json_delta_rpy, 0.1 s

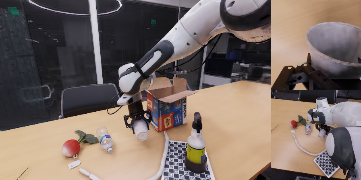R 595 176 94, -18 -14 -97, -26 -95 19, 75. Camera 56 434 501, 88 -38 -29, -40 -92 -2

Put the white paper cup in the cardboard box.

{"arm": {"position": {"x": -0.6, "y": -0.5, "z": -0.2}, "rotation": {"roll": -0.2, "pitch": 0.0, "yaw": 0.0}}}
